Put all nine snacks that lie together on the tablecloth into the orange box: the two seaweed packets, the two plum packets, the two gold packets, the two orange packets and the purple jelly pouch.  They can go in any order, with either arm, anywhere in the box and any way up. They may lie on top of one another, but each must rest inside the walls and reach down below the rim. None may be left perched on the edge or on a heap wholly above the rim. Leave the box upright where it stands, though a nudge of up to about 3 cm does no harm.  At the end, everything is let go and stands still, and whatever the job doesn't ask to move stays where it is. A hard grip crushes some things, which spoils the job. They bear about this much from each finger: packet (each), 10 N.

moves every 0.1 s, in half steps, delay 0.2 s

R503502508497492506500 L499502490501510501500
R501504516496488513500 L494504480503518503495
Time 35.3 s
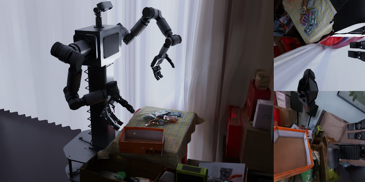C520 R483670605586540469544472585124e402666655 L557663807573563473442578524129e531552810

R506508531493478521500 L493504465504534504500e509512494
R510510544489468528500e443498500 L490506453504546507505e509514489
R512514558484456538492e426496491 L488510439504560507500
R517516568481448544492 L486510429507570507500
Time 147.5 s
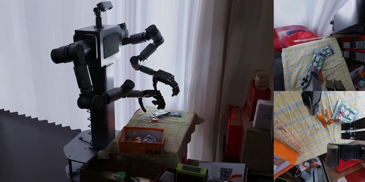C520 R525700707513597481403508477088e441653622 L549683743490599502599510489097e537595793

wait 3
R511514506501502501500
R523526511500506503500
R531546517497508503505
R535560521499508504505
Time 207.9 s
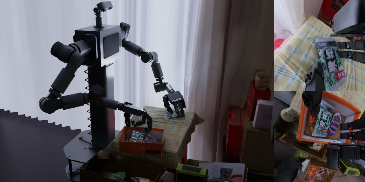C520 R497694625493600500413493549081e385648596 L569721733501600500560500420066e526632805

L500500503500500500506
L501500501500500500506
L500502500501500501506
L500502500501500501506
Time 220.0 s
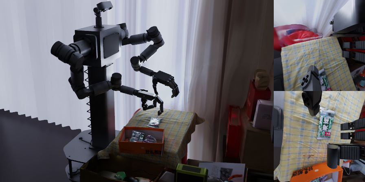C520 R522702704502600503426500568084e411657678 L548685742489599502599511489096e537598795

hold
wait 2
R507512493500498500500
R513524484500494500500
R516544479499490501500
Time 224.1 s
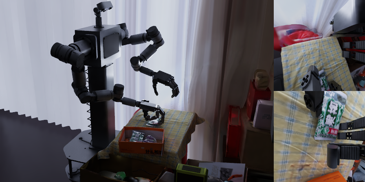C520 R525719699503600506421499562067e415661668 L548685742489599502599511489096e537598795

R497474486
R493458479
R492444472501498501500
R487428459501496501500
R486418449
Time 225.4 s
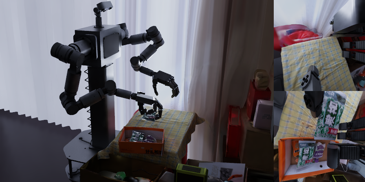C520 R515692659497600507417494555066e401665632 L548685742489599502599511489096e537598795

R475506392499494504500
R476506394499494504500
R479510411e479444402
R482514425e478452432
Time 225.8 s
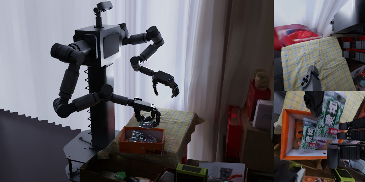C520 R510693637495600508414491551066e397658608 L548685742489599502599511489096e537598795

R487514445
R490514462
R494508483
R499502493
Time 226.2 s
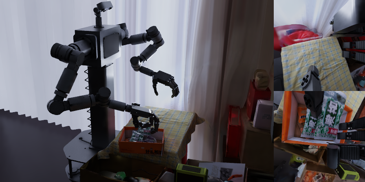C520 R508696625495600508414491550066e393650597 L548685742489599502599511489096e537598795

hold
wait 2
R499512499
R496524496
R497532497
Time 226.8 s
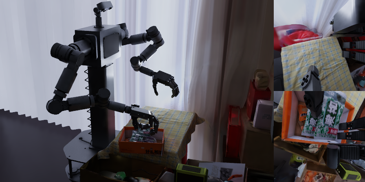C520 R508697624494600507414491550066e392650597 L548685742489599502599511489096e537598795

R499536499
R500530500
R500524500
R500516500
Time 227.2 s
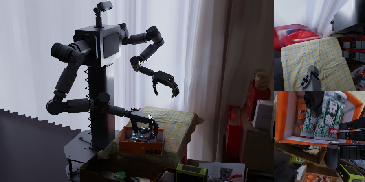C520 R507704623494600507414491550066e391652600 L548685742489599502599511489096e537598795

R500510500
R500504500500500500524
R500500500500500500524
R500500500500500500510
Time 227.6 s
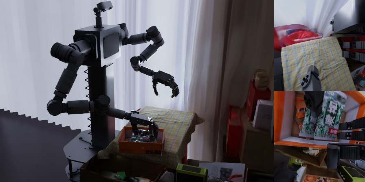C520 R507706623494600507414491550071e391653602 L548685742489599502599511489096e537598795

hold
hold
hold
hold
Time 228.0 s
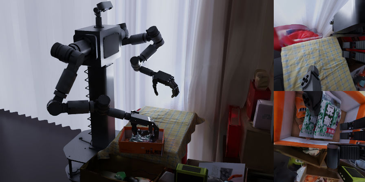C520 R507706623494600507414491550079e391653601 L548685742489599502599511489096e537598795

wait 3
R500486500
R500472500
R496450501
R493434501
R489428503500500500516
R484428504500500500516
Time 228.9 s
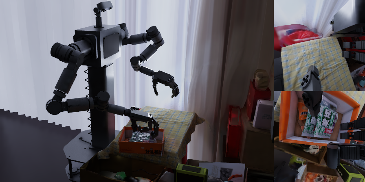C520 R506694624494600508414491551083e391649596 L548685742489599502599511489096e537598795

R486448506500500500513
R490464504500500500507e509474469
R496482501e509480477
R499496496
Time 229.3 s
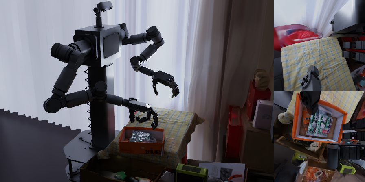C520 R504684625494599508414491550098e392644590 L548685742489599502599511489096e537598795

hold
hold
hold
hold
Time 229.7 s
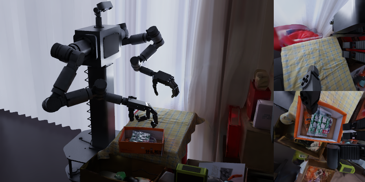C520 R504684624494600508414491550098e392643588 L548685742489599502599511489096e537598795

hold
hold
hold
hold
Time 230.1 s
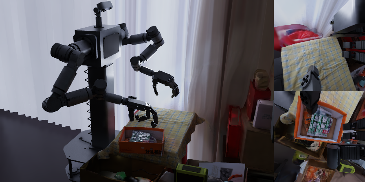C520 R504684624494600508414491550098e392643588 L548685742489599502599511489096e537598795

hold
hold
hold
hold
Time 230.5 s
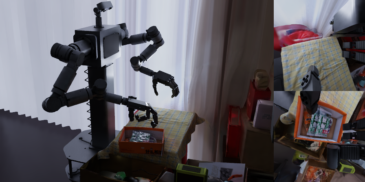C520 R504684624494600508414491550098e392643588 L548685742489599502599511489096e537598795

hold
hold
hold
hold
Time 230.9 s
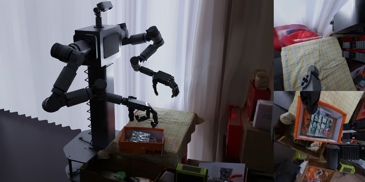C520 R504684624494600508414491550098e392643588 L548685742489599502599511489096e537598795

done
